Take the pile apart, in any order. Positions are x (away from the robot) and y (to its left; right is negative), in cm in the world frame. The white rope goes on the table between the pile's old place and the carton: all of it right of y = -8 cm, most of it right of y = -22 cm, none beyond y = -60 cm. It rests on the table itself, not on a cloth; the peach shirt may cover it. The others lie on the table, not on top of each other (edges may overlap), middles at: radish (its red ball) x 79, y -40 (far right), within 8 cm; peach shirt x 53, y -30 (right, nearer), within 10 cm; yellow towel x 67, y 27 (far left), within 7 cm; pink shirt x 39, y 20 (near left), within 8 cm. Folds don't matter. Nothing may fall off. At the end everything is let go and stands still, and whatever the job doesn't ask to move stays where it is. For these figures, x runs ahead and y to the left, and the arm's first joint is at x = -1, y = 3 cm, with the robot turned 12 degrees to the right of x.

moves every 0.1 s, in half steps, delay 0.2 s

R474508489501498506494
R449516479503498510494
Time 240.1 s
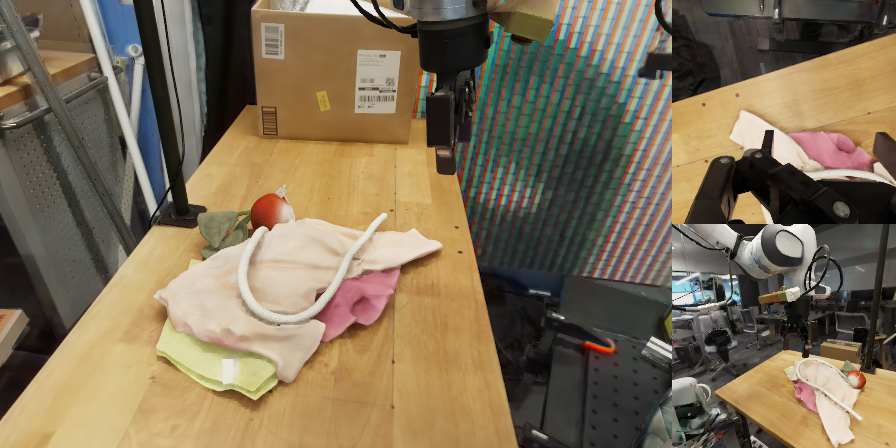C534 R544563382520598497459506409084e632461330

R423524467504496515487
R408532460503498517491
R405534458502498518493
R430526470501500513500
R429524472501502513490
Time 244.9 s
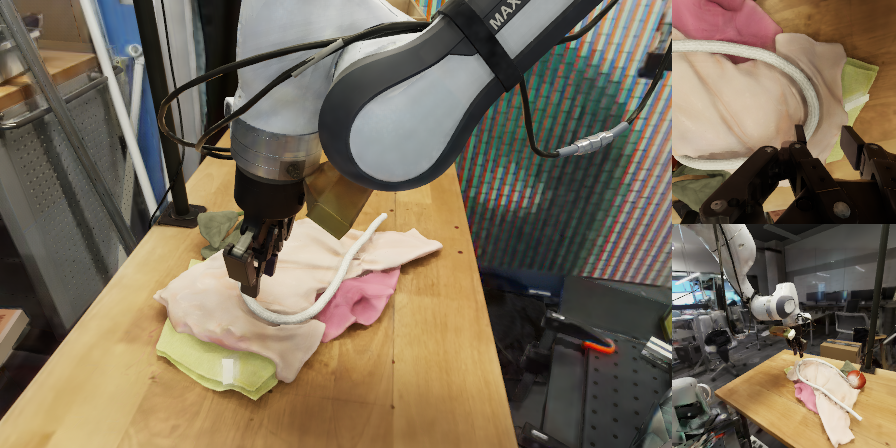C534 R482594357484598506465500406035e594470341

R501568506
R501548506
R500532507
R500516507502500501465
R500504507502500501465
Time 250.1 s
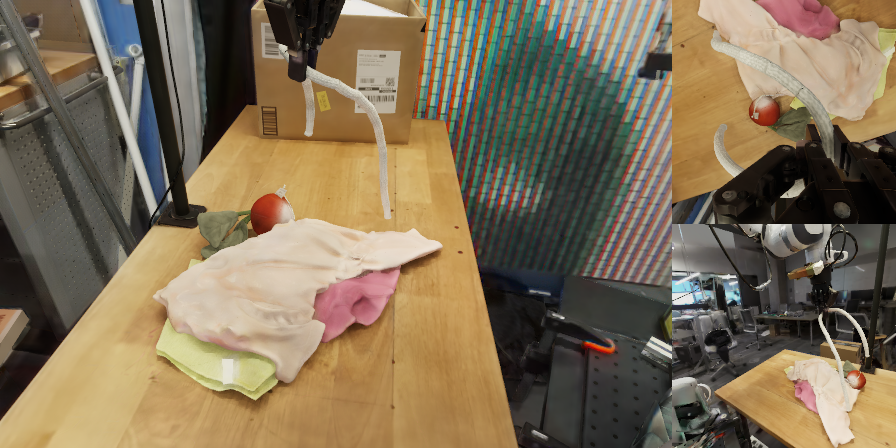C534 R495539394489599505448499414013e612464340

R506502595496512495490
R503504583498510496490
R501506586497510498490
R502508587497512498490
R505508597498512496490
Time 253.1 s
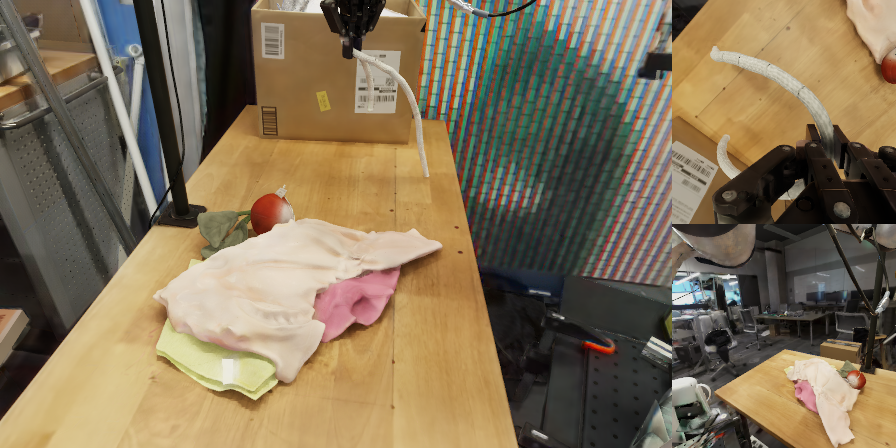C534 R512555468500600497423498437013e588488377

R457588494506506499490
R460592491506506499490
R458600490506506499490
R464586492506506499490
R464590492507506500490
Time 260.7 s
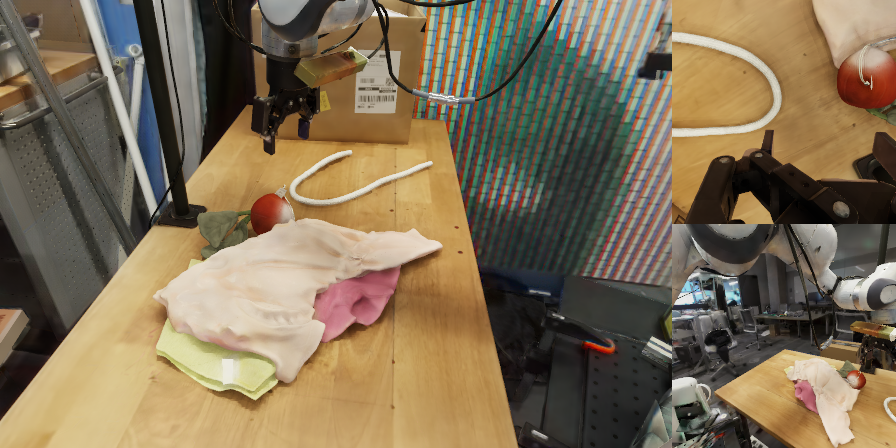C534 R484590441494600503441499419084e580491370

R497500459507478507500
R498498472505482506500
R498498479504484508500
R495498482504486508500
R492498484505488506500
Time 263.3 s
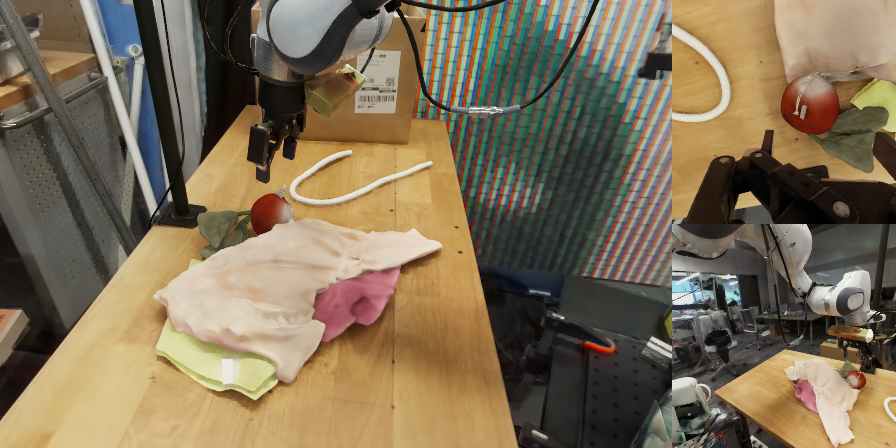C534 R481591423488599506462501407084e584482362

hold
R494526501
R492548504
R488572506
R487588508
R484590508
R484584508
R483574507
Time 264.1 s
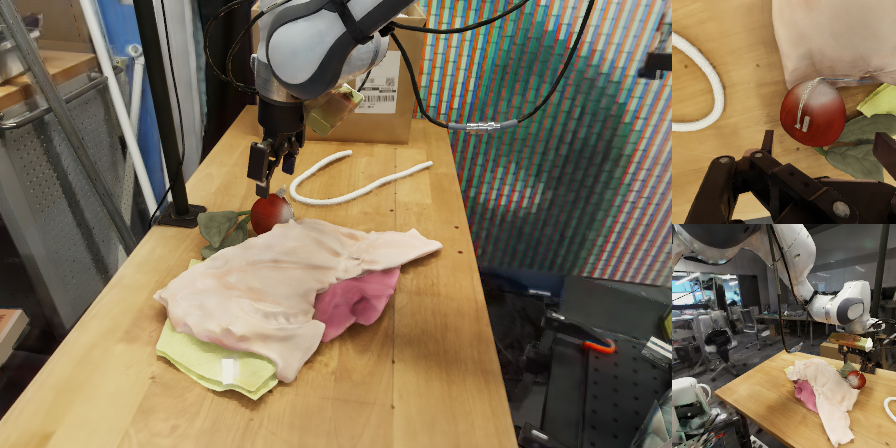C534 R480602423488599506462501408084e581486364

R481564509
R480546511
R480532511
R480522511
R481516509
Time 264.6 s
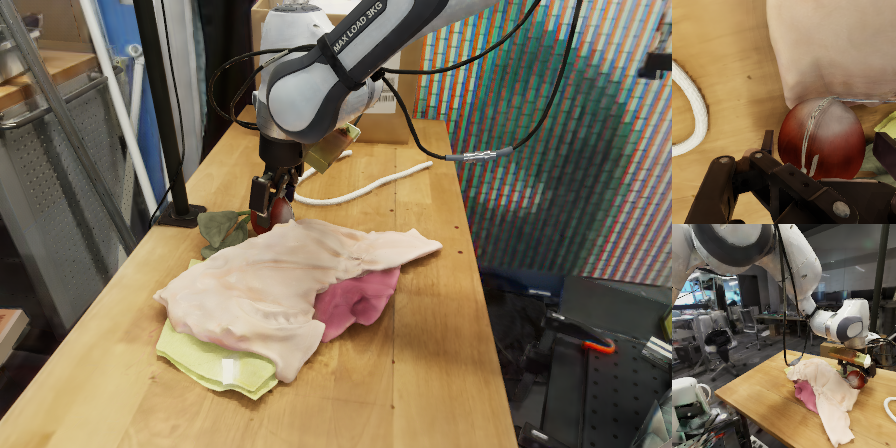C534 R480614424488599505462500408084e577491366

R484510508500500500460
R485506507500500500460
R485504507500500500460
R488504506500500500460
R489506505500500500460
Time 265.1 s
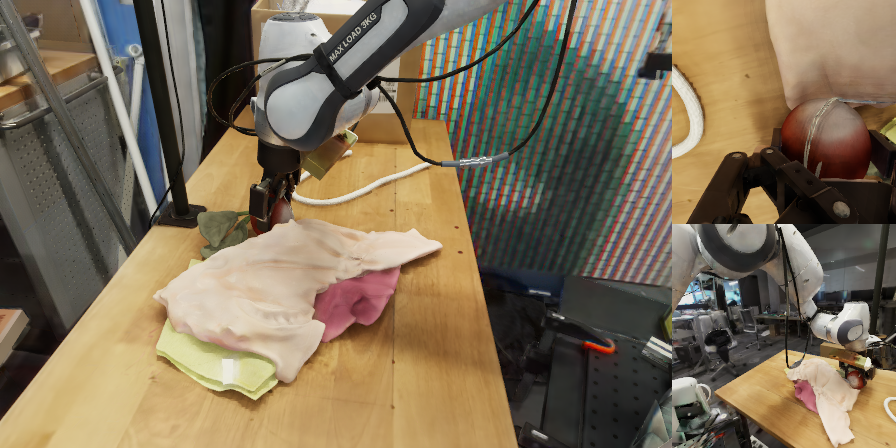C534 R479615424487599506462500408069e575493367

R492506504500500500460
R493506503498500499460
R496506502
R500504500
R501504498
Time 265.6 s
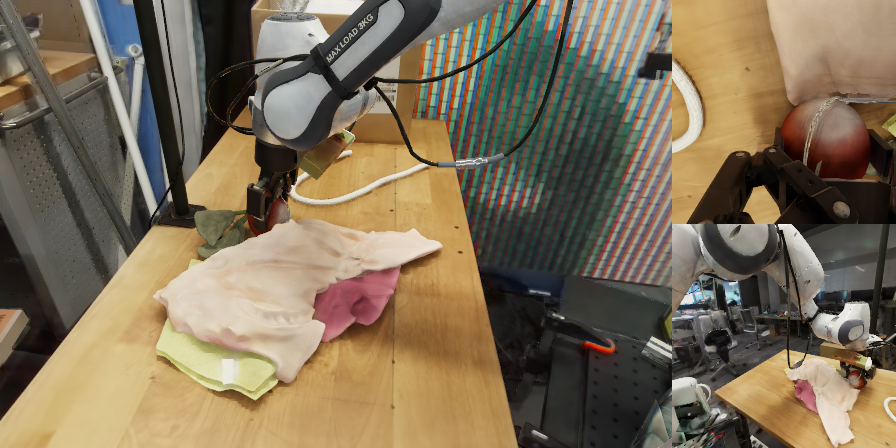C534 R477616425487599506462500408068e575494367

R504502498
R504474498
R504446498
R505402496
R505364496
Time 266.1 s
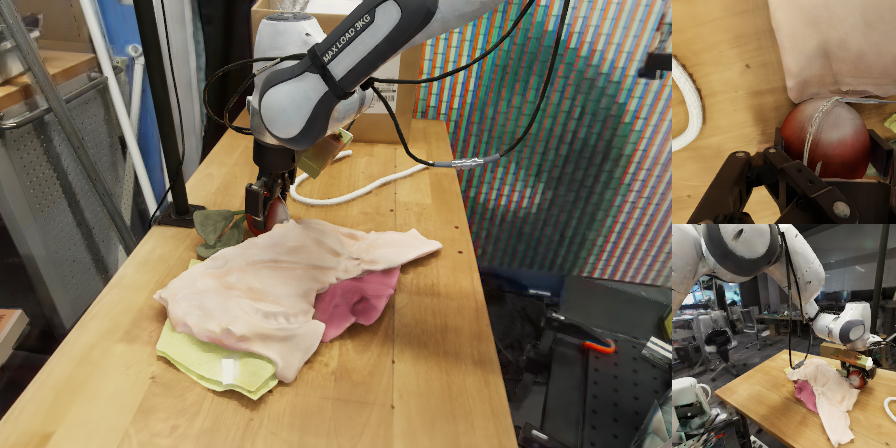C534 R477615425488599505462500408068e575493367

R509350494
R513352492
R515396489
R515438489
R515470489
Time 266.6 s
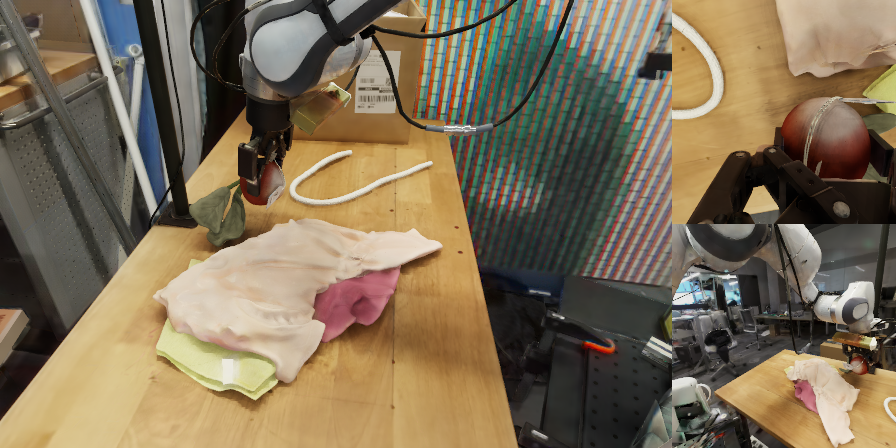C534 R476595426488599505462500408068e579488365

R514486490
R514488490
R513488492
R513488492
R511486491
R510486492
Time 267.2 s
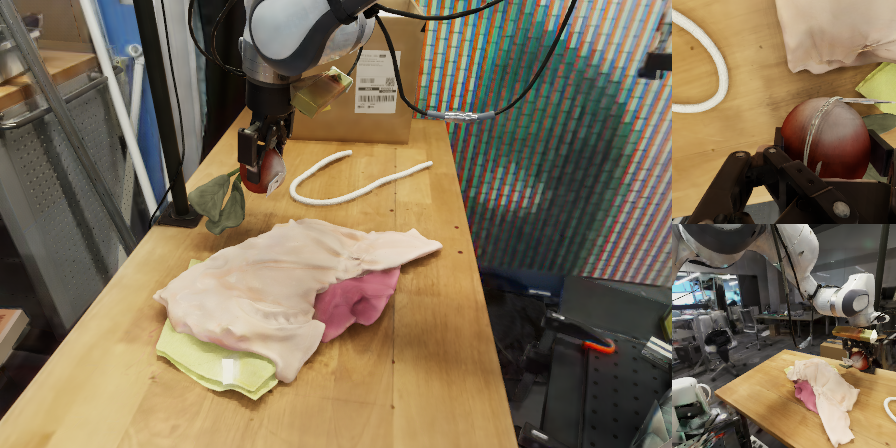C534 R476593426488599505462500408068e580486364

R508490496
R505494496
hold
hold
R498504503
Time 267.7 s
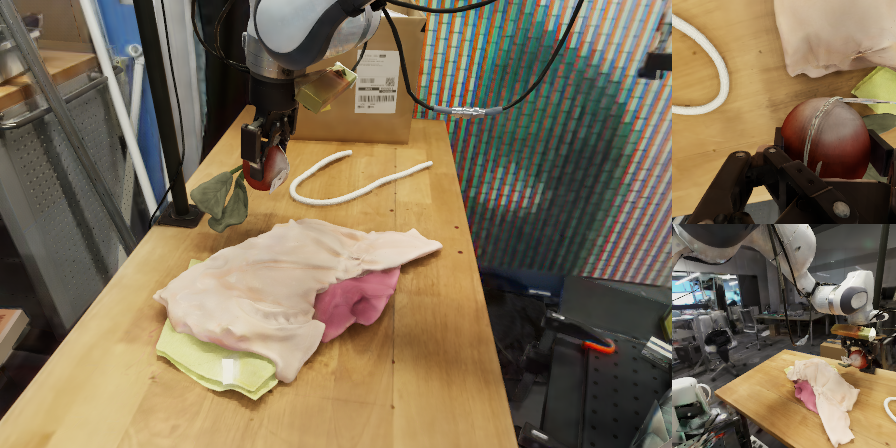C534 R478590424488599505462500408068e582484363

R497504505
R495502504
R495502504
R493502503
R495502504
R495502504
R491492530504502505490
R487480557506506509490
R480480584508508513490
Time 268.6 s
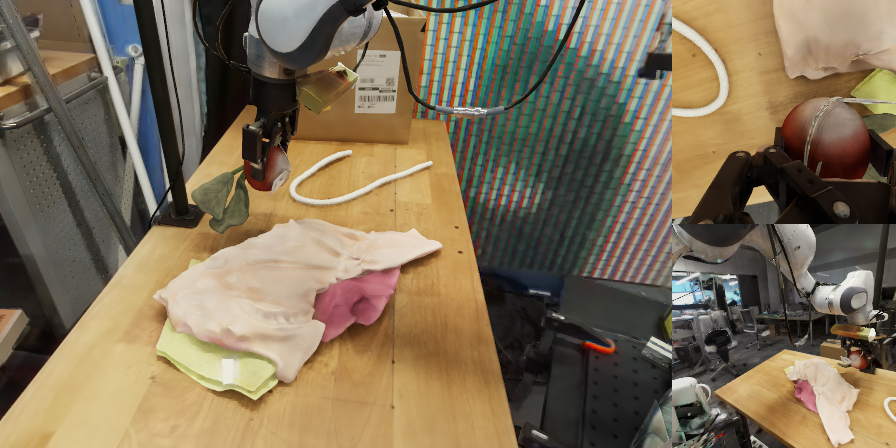C534 R478591425488599505462500408068e582484363

R477484602508510516490
R473494608508510516490
R474504582506508512490
R470512581508508510490
R467516585509508511490
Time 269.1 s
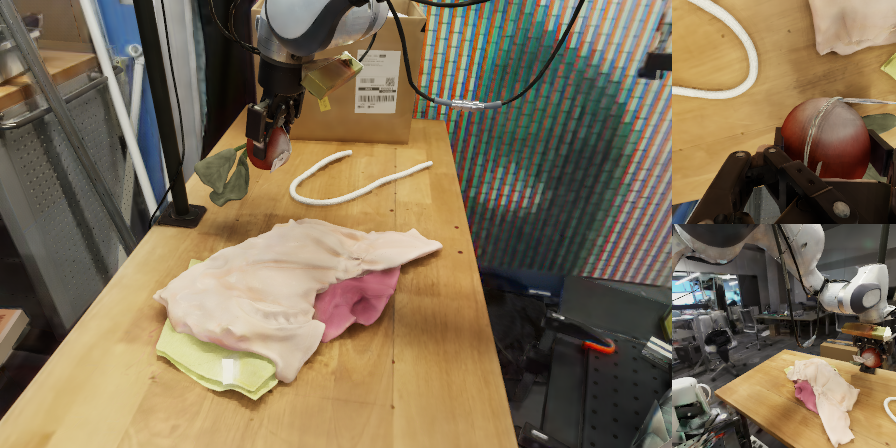C534 R477587438481598509457500410068e583486367

R464518597510508514490
R470516581508506510490
R472518585509506511490
R470516591508508513490
R466516601510508514490
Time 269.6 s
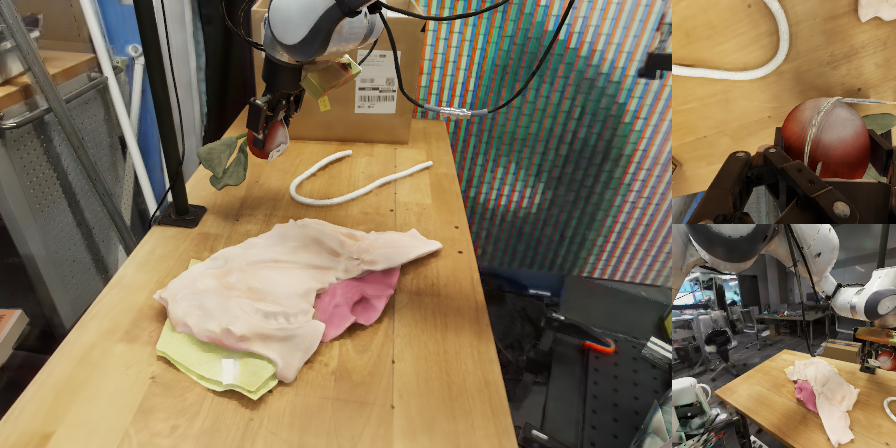C534 R475589453475596514452500412068e580492373

R470514581509506511490
R469516586509506511490
R467518589509508511490
R464516600510508514490
R468514583509506511490
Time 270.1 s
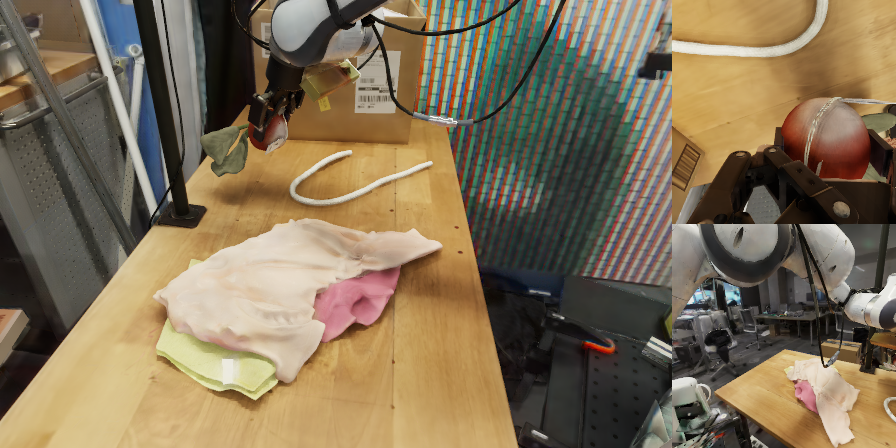C534 R473591466470594519448500415068e579499378

R468520587511508512490
R465524591511508512490
R462526598511510515490
R466524579511506512490
R470546560509504509490
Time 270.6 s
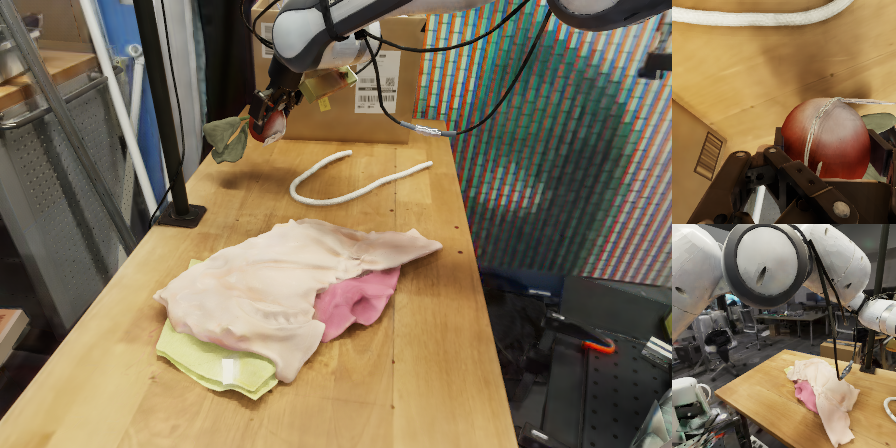C534 R470594481464590524443499418068e576510384

R472562539507502507490
R473570528507500505490
R475560522505500503490
R477550518505498503490
R478540514505498503490
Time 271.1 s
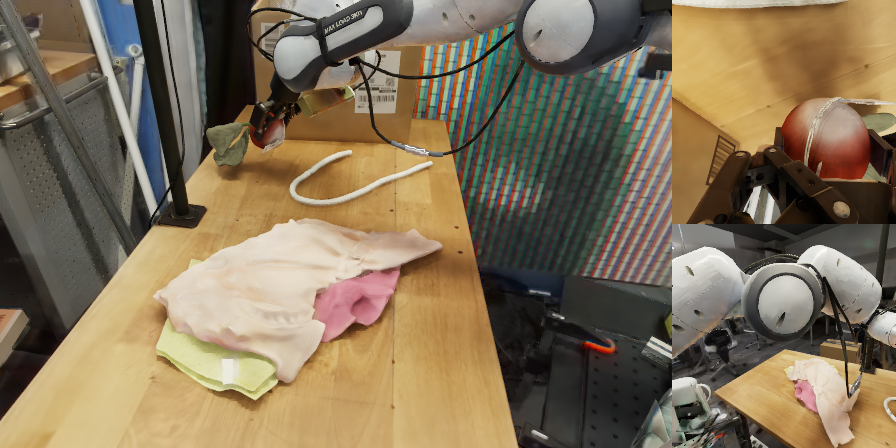C534 R469604488463589527441499420068e575521388

R480532511505498503490
R481528509505498503490
R483524507
R484522506
R484522506
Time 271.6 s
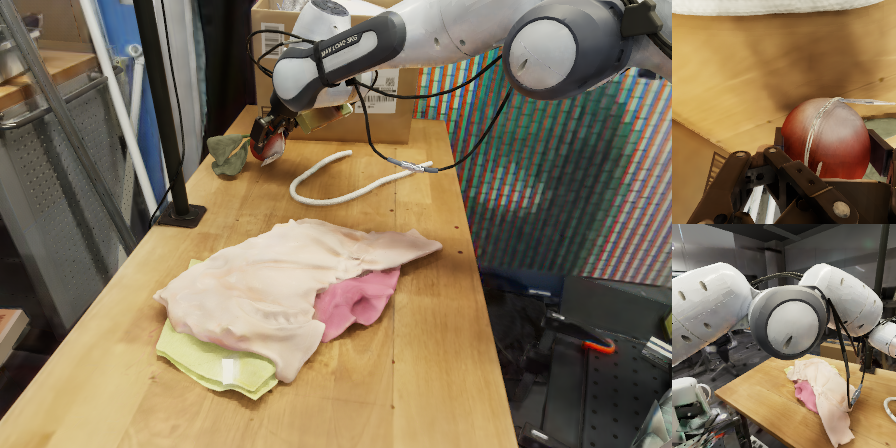C534 R469610490462589527441499420068e574527389

R485522504
R483520503
R483516503503498502516
R483510503503498502516
R483506503503498502516
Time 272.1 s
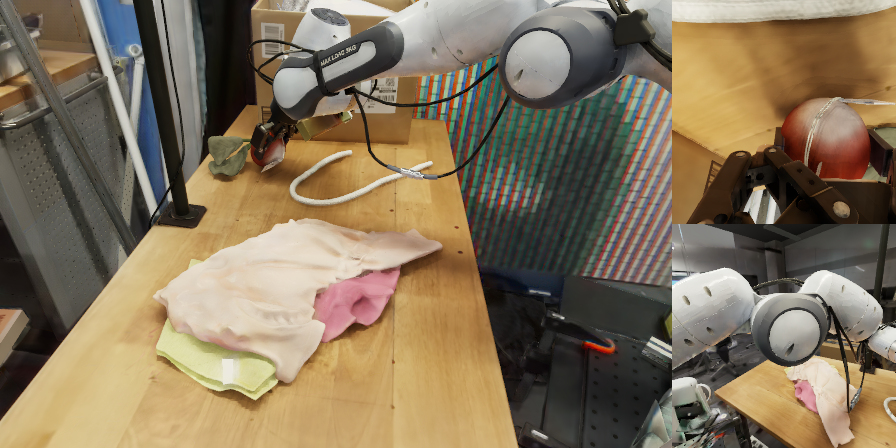C534 R469614490462589527440499420068e573530390

R483504503503498502511
R484504501
R487506501
R491506499
R494504498
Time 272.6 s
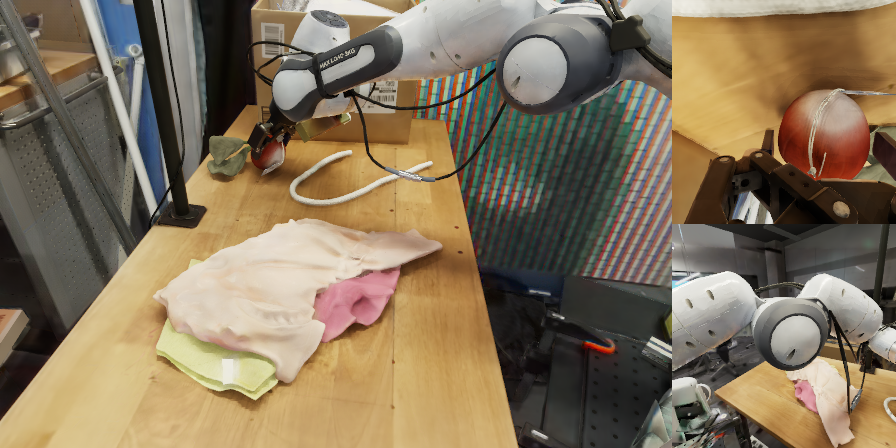C534 R467614490461588528441499419084e573531390

hold
hold
hold
hold
hold
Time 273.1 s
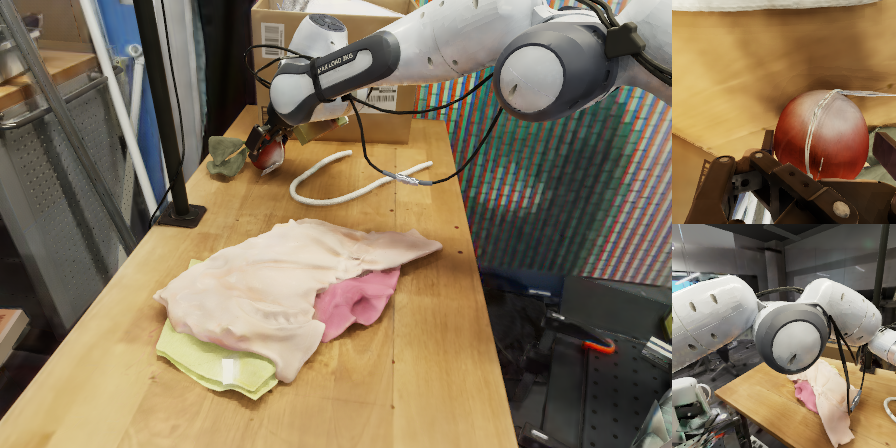C534 R467615490461588528441500419084e573532389

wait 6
R512474489
R524448483
R543412467
R561382452
R578364438491500491500
R589358426487498484500
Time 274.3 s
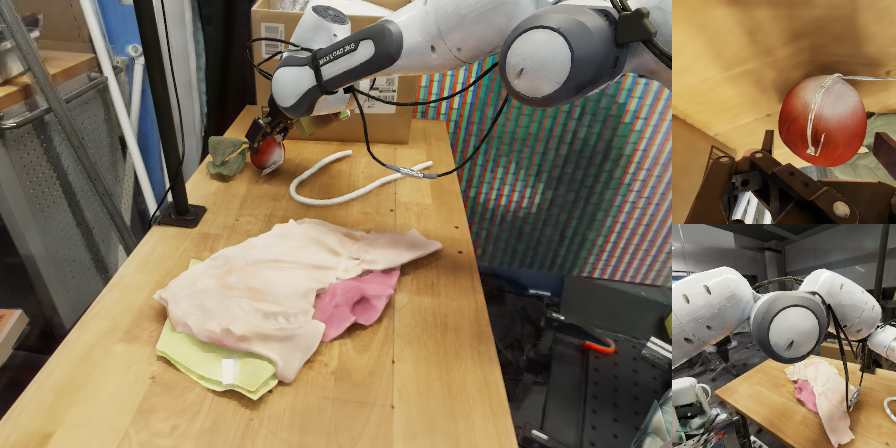C534 R467606490459586531441501419084e574524388

R577402432487498484500
R570438415485498482500
R562468402485498482500
R556484390485498480500
R550494381485498480500
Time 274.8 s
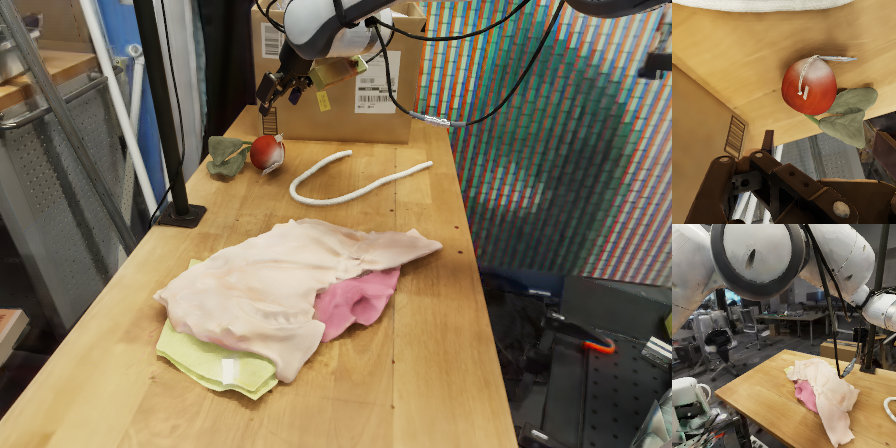C534 R476586482463589527441500419084e580502382

R546496376485500480500
R546500376487502481500
R542500402490502483500
R542502405493502483500
R545502402494502481500
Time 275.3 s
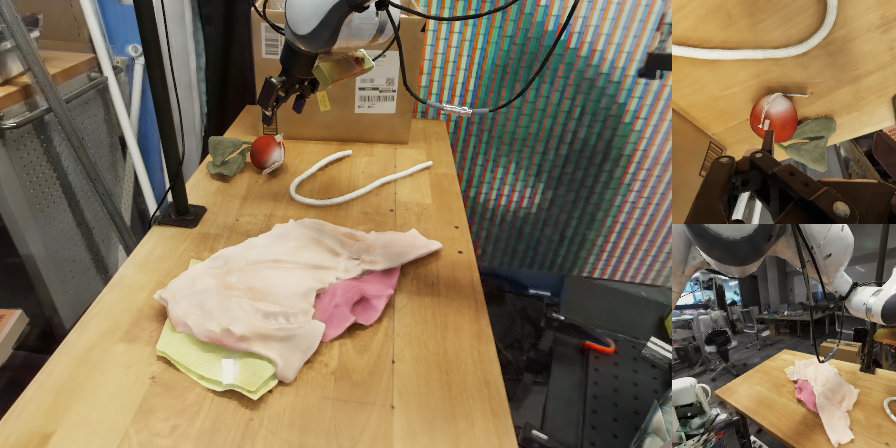C534 R479585464469593519443498418084e582492374

R546504393492502480500
R541500411493502483500
R540498408493502483500
R543496408494500481500
R544498396494500481500
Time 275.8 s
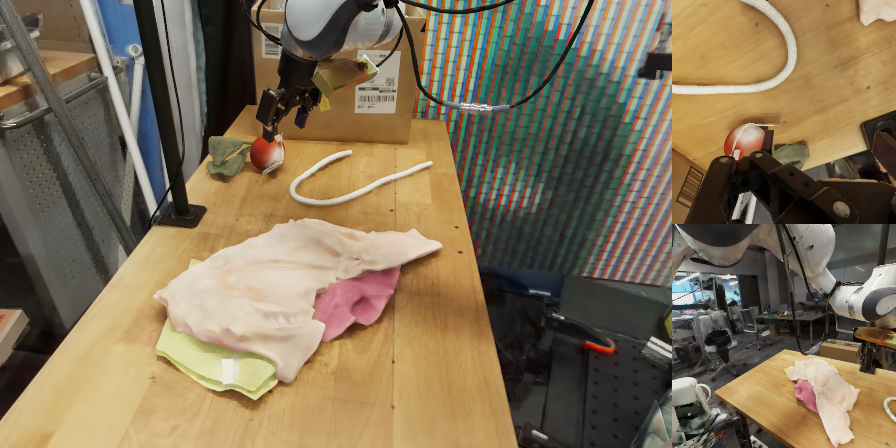C534 R482587450475596515443498418084e584485368

R538496414497500483500
R538496412495502482500
R542498410495502482500
R543498401494502481500
R539496420496500485500
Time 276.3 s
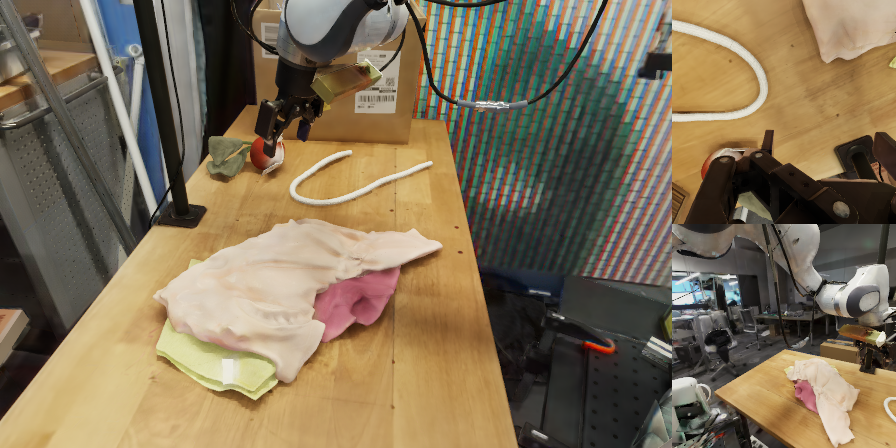C534 R484588435481598510443498418084e586481363

R540496416497500483500
R541496411495500482500
R541496400495500482500
R536494418497500483500
R536494415497500483500
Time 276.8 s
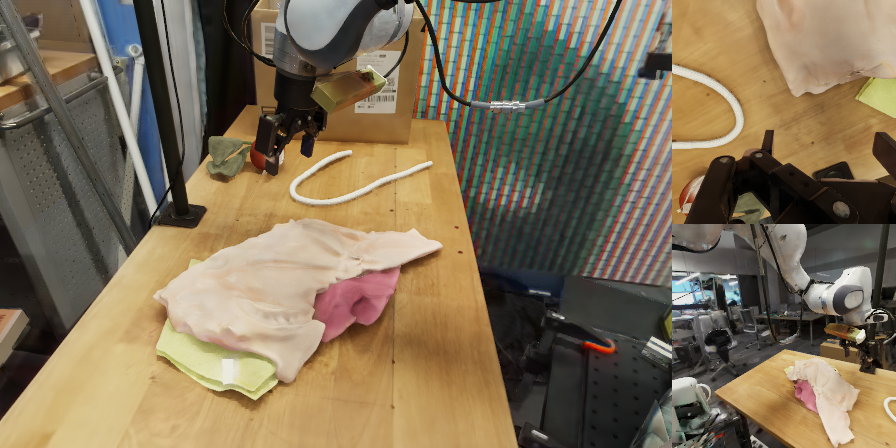C534 R487589420487599505444497418084e588477358

R536494418497502483500
R536494418499502484500
R534494424498500486500
R532492444499500487500
R531492453501500488500
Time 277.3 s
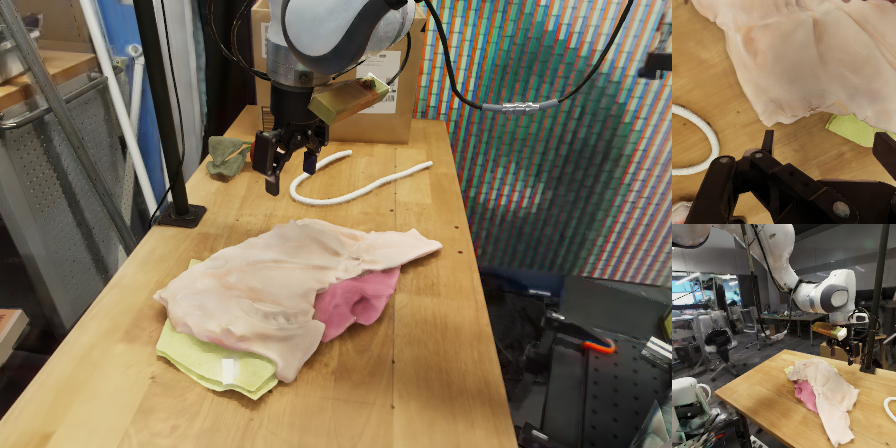C534 R489590408492600502443497418084e589475354

R529492462501500488500
R527492462502500490500
R525492464502500490500
R526492467502502490500
R526490470502502490500
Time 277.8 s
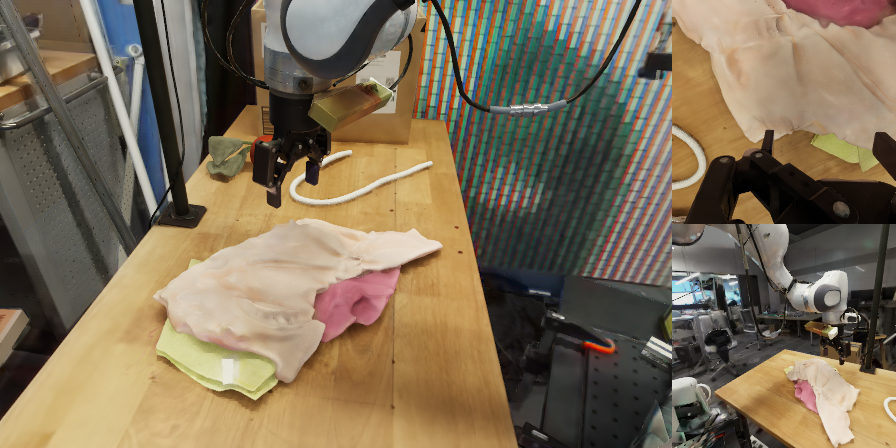C534 R490590400495600499444497417084e590474352

R525490471502500490500
R525490471502500490500
R523490477503500492500
R523490482503500492500
R522490486505500493500
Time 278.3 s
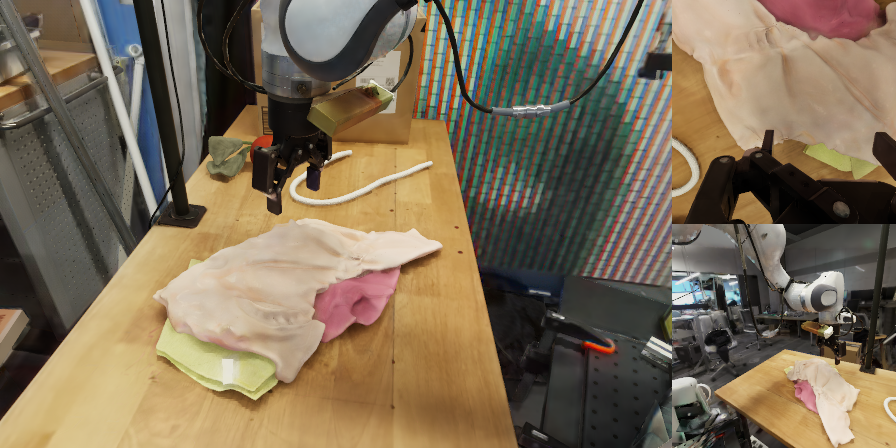C534 R491590397497600498444497417084e591473351

R521490488505502493500
R520490489505502493500
R520490489505500493500
R517490490505500493500
R513492495
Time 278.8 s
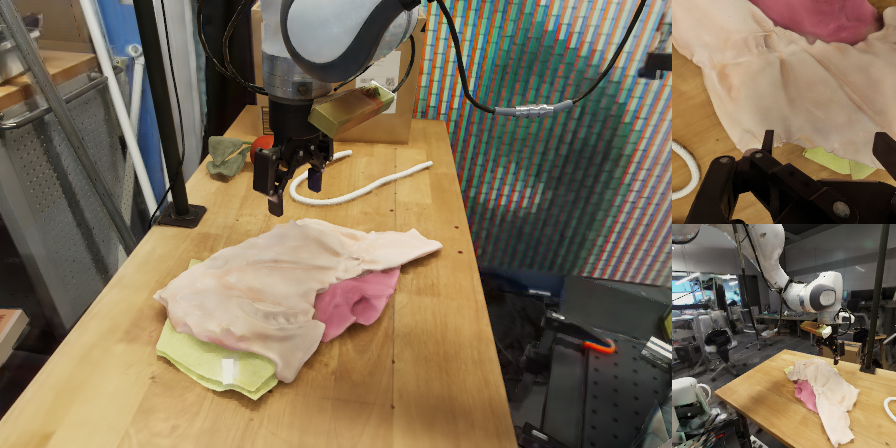C534 R492590396498600499444498417084e592473350

R508496499
R505500503
R501502506
R499504504
R498502503
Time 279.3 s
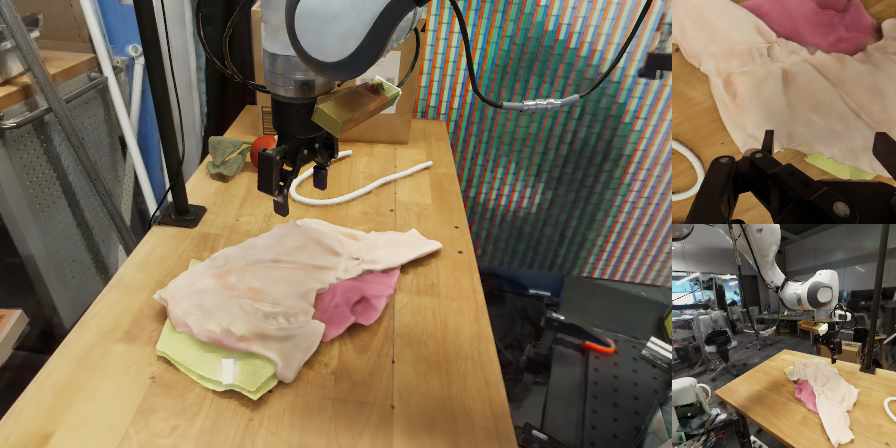C534 R494589394500600501443501418084e593472349

R496502502
R496502499
R496502499
R496502499
R496502502
R496502502
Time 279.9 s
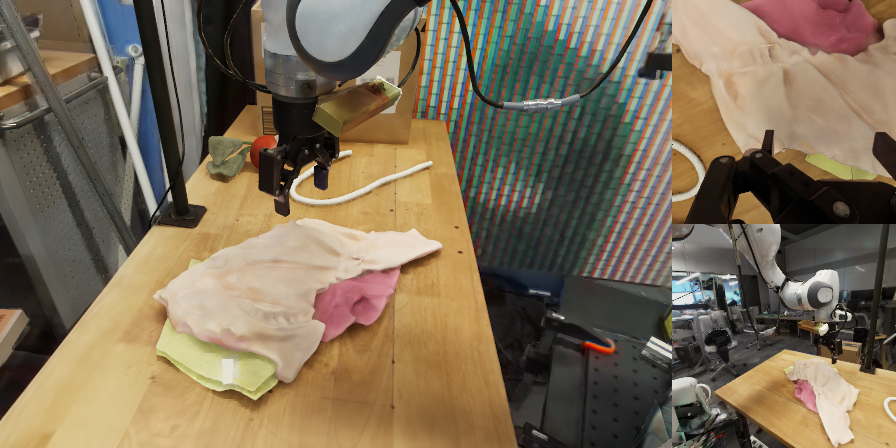C534 R494589395500600500443501418084e593472350

R496502502
R498526506
R500548507
R502576511
R500594514
R498576513
R496566512
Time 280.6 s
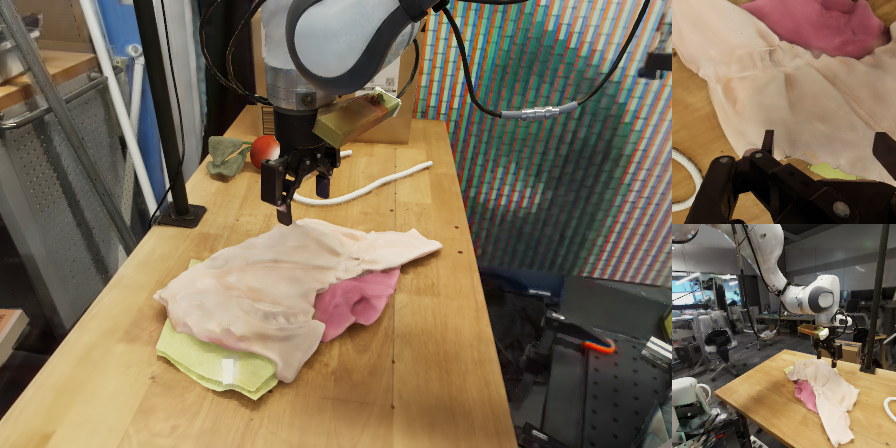C534 R495596395502600500443501418084e590474351

R496554509
R494548508501498506500
R495548507501498506500
R495538507501498506500
R495530507502498504500
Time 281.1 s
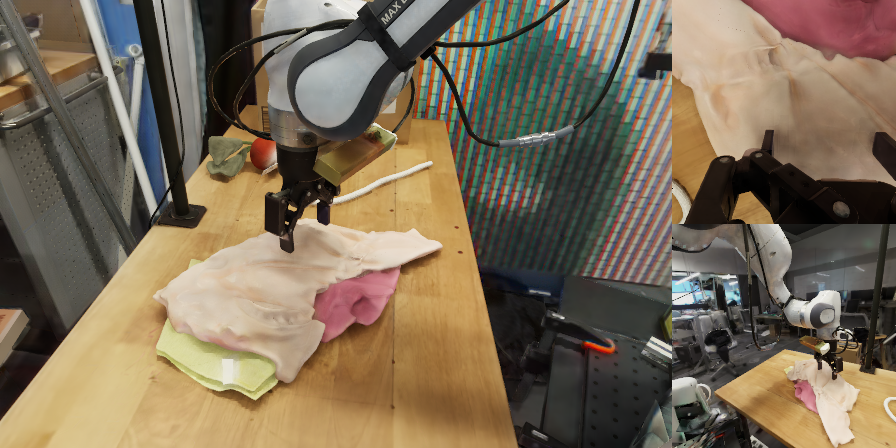C534 R496607396502600499443501418084e586478354

R495518507502498504460
R495510507504498505460
R494504505503498507460
R494502505504498505460
R497502505502498504460
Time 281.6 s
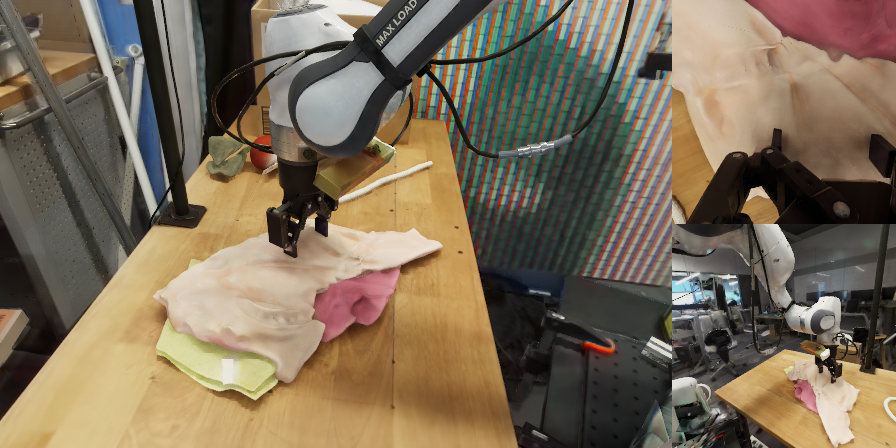C534 R495611396502600499442501418062e584479355

R497504505502498504460
R499504504502498504460
R500504503500498503460
R503502502502498501460
R503502502500498500460
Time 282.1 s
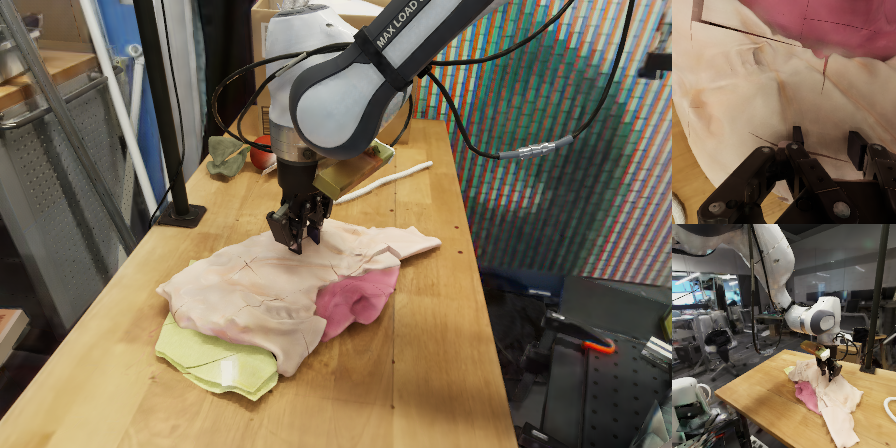C534 R495611396501600500443500418039e584479355

hold
hold
hold
hold
R503472500
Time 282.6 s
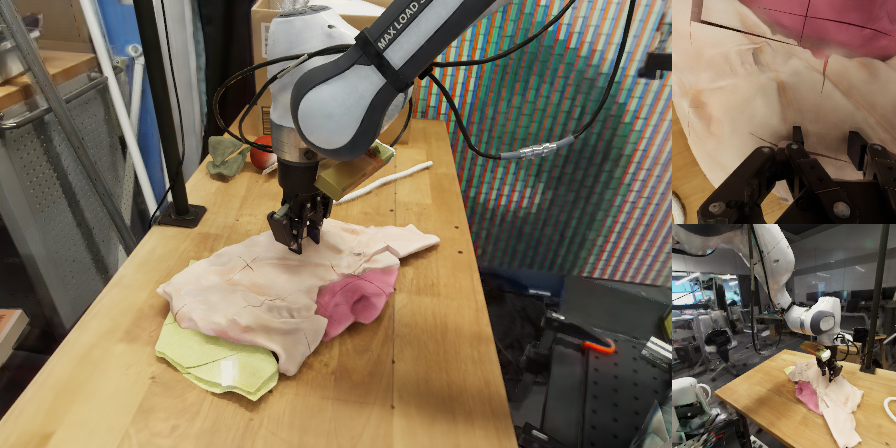C534 R495611397500600500444500417039e584479355

R502442497
R502398497
R503358492
R502328490
R501316488498502499462
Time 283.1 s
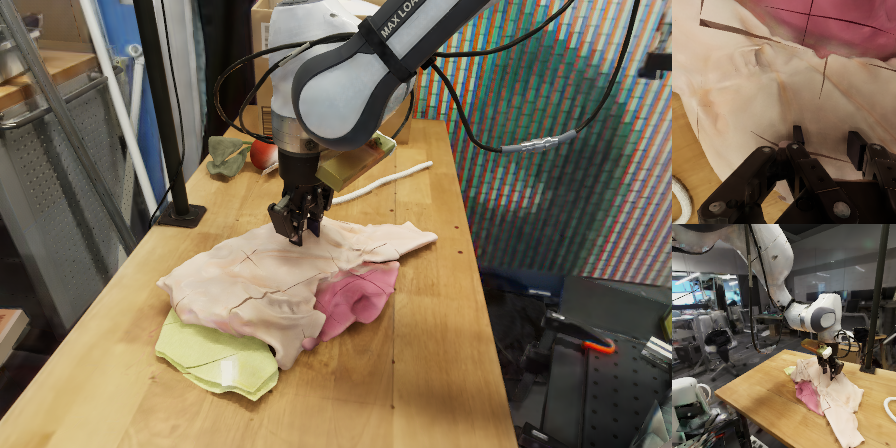C534 R495606398500600501444501417038e586477354

R501332488498502499462
R499354487497500498463
R499404487
R496444488
R494472488495502497490
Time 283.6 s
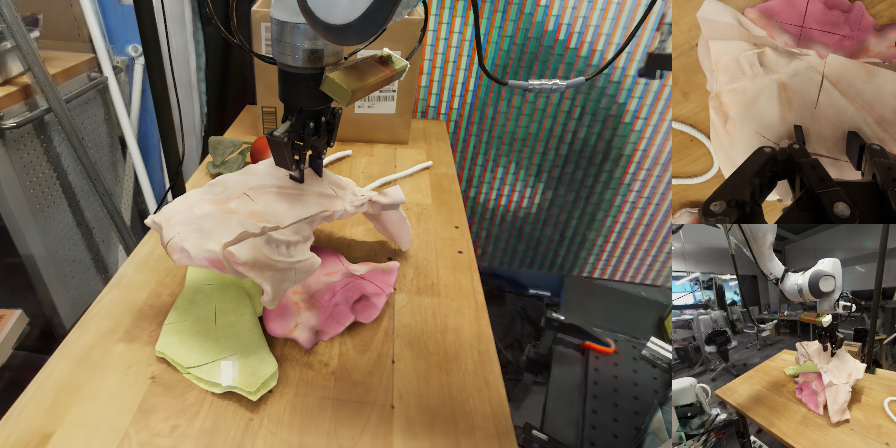C534 R496577398499600502444501417037e597470348

R494484488495502497490
R492486490495502497490
R490486490
R489488492
R491494496
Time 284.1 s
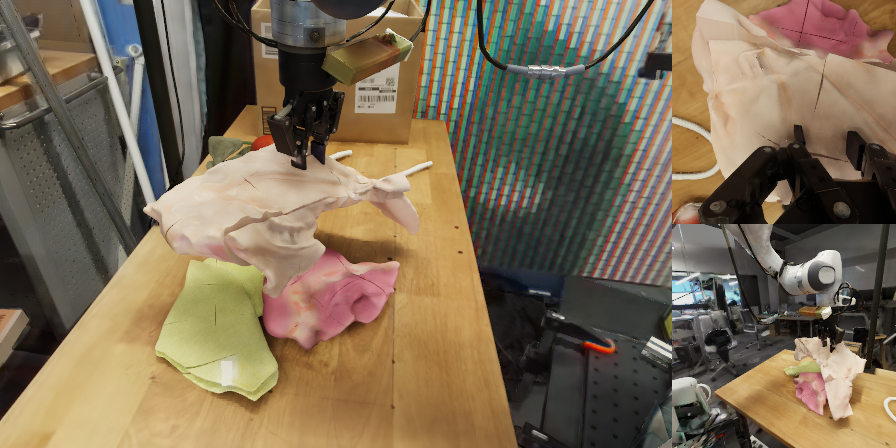C534 R496574397500600501444501417037e599469347

R494500498
R497504500
R498504499
hold
hold
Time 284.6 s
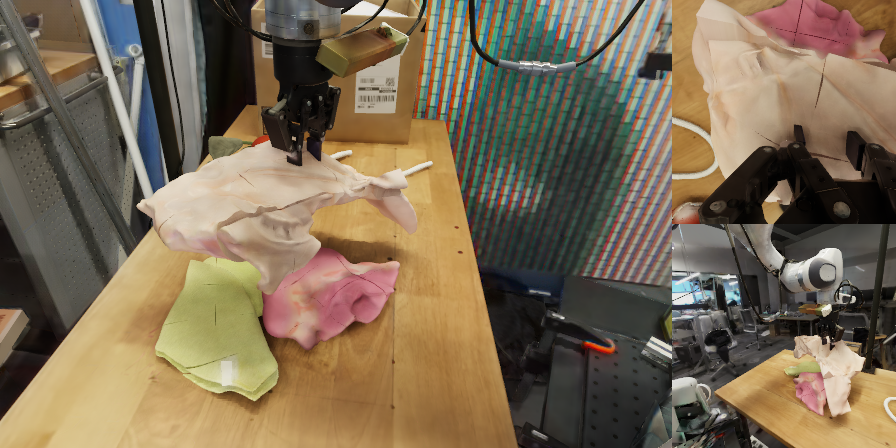C534 R495573397501600500444500417037e598469348

hold
hold
hold
hold
hold
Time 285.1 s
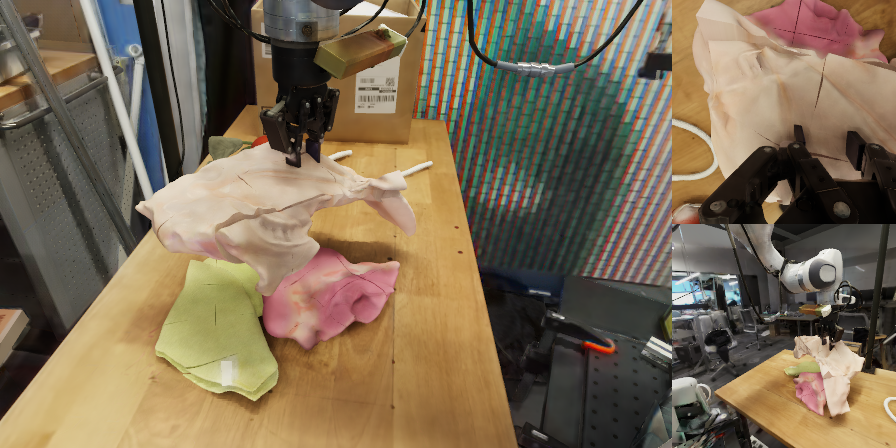C534 R495574397501600500443500418037e598469348

hold
hold
hold
hold
hold
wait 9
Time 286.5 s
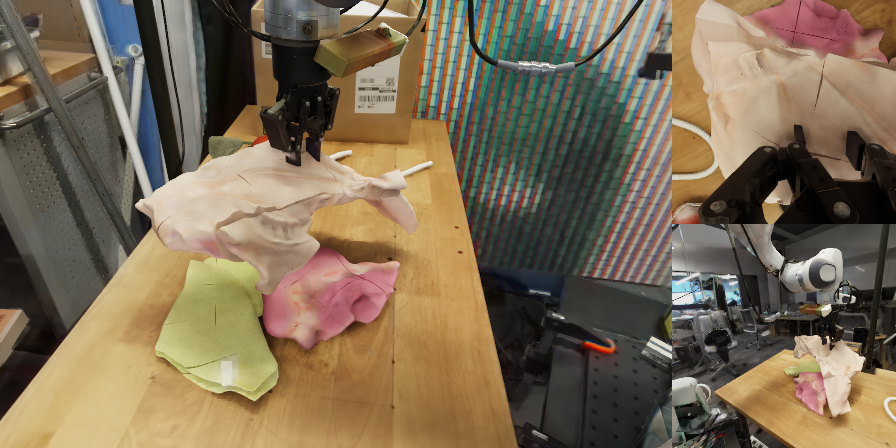C534 R495573397501600500443500418037e598469348

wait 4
R512482518500494500490
R518460537500490500490
R527450558500484500490
R533444575500480500490
R534446583500480500490
R534462587498478499490
R531478591498478499490
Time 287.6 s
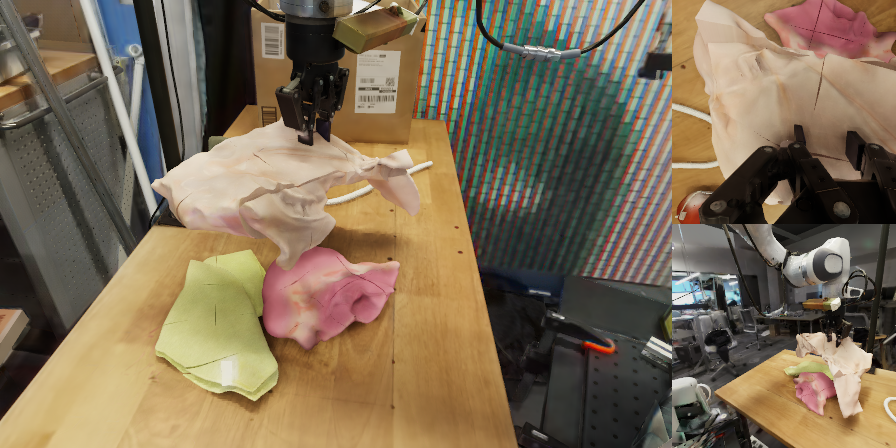C534 R500566406500600501449501414036e601468349

R530490592497478498490
R517498566497484498490
R513502568496484499490
R511506571496482499490
R514506584496480499490
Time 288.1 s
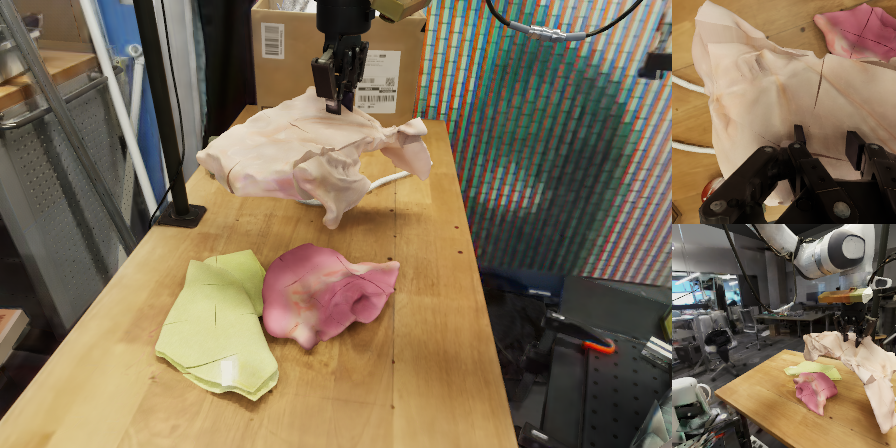C534 R508563421500600502457502410036e603468351

R508506569496486499490
R507506573496486499490
R507506576496484499490
R512506587496480499490
R506506571496484502490
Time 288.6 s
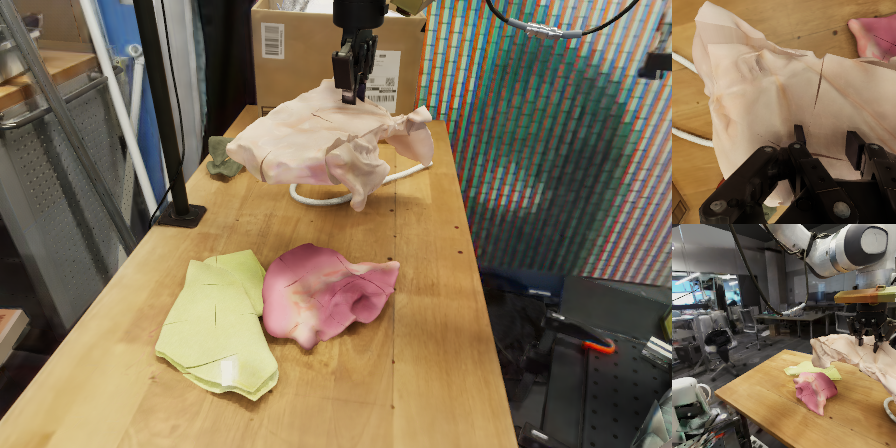C534 R514563433501600502465502406036e602469355

R508518572496484502490
R507530573494480501490
R510540583497478500490
R506562578497482500490
R500580569497488500490
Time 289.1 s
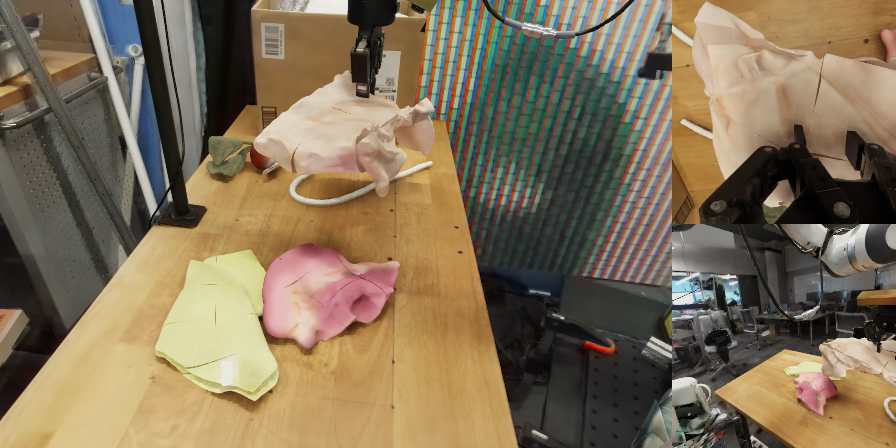C534 R520566445501600501474501403036e601472360

R491592557498492503490
R482602543499494504490
R480604532501496506490
R478606524
R483580517
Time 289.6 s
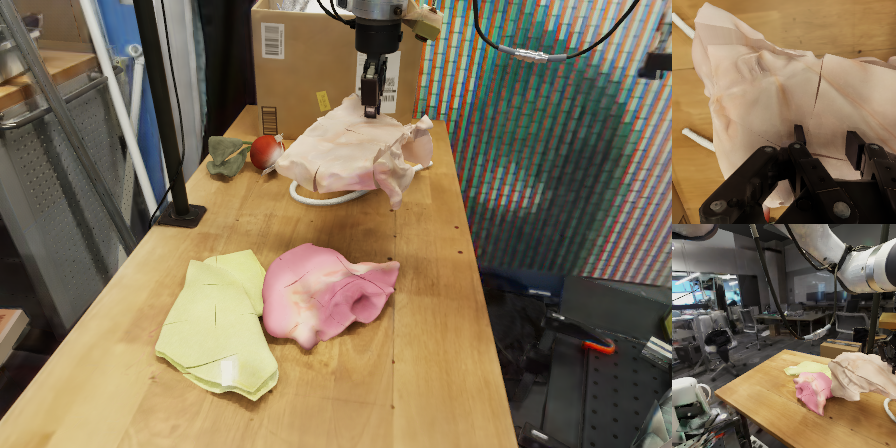C534 R523579453502600499477500403036e597476366

R486578512
R488576511
R488576511
R488568511
R488562511
